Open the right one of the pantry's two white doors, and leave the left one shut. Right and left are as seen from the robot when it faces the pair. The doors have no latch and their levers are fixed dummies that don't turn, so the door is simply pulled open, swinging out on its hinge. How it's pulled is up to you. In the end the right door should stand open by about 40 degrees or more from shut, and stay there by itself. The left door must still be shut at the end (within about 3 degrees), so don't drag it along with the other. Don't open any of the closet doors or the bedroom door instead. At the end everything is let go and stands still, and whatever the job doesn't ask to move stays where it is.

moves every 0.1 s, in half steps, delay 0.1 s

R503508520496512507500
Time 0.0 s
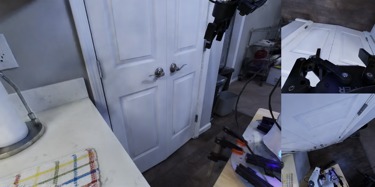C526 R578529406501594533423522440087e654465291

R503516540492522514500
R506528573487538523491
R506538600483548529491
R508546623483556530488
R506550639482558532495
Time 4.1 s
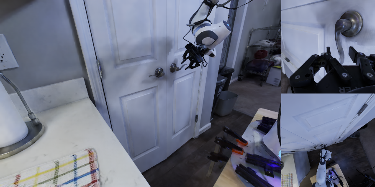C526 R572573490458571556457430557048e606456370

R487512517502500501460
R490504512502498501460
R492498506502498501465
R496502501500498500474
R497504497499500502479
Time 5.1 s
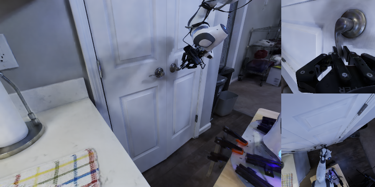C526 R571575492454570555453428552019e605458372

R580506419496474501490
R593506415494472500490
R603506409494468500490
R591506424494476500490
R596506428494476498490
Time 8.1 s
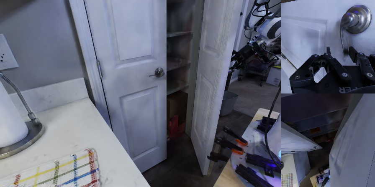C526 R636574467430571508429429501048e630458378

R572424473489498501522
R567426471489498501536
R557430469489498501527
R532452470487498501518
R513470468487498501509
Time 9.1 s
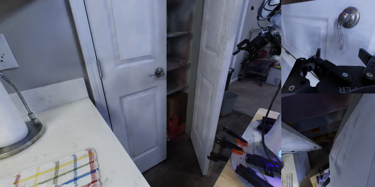C526 R648563466429570507429429501087e634458376

R499490483494498500500
R501492490
R499496496
hold
hold
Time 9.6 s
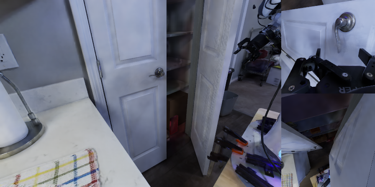C526 R648561463429571504429429503087e634457375

hold
hold
hold
hold
hold
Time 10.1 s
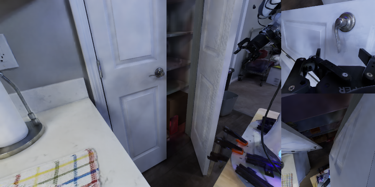C526 R648561463429571504429429503087e634457375

hold
hold
hold
hold
hold
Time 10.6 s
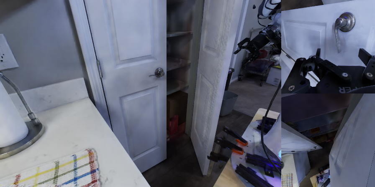C526 R648561463429571504429429503087e634457375

hold
hold
hold
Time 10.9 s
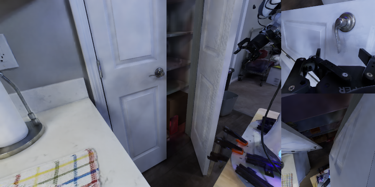C526 R648561463429571504429429503087e634457375

hold
hold
hold
hold
hold
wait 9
done
